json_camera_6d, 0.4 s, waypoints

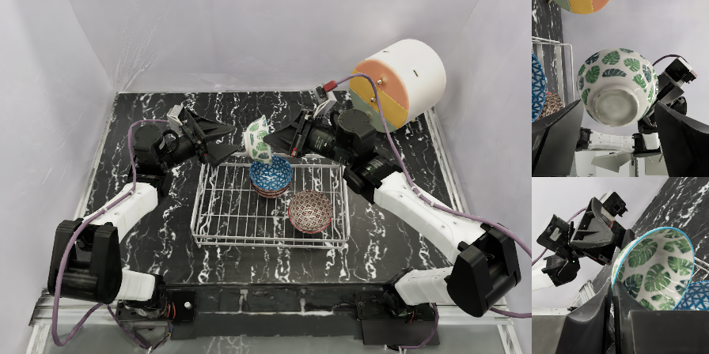R 10 -92 795, -84 -42 34, 43 -15 89, 4. L -87 -95 859, 83 -48 29, -1 -54 -84, 71. Camera 960, -2 -52 -85
{"right": {"position": [0.010, -0.092, 0.795], "rotation": [0.323, -0.894, -0.311, 0.431, -0.154, 0.889], "gripper": 0.004}, "left": {"position": [-0.087, -0.095, 0.859], "rotation": [-0.562, -0.692, 0.452, -0.015, -0.539, -0.842], "gripper": 0.071}}

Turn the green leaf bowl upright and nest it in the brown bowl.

{"right": {"position": [0.023, -0.065, 0.791], "rotation": [0.068, -0.915, -0.399, 0.634, -0.269, 0.725], "gripper": 0.000}, "left": {"position": [-0.157, -0.089, 0.856], "rotation": [-0.541, -0.702, 0.463, -0.017, -0.542, -0.840], "gripper": 0.071}}
